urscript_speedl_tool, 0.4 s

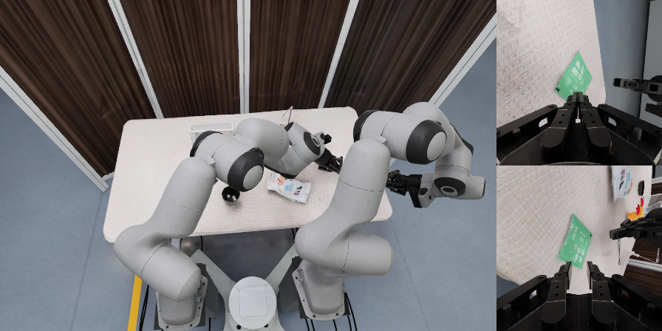R 558 1035 561, -68 61 41, -53 -79 32, 22. L 397 1046 617, 76 61 -22, 59 -79 -17, 1. Camera 1113, 0 85 53, 100 0 0

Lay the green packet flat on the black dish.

speedl(in_tool([0.000, 0.000, 0.000, 0.00, 0.00, 0.00]), a=5) # right
rq_move(189) # right
speedl(in_tool([0.000, 0.001, 0.001, 0.00, 0.00, 0.00]), a=5) # left
rq_move(254) # left
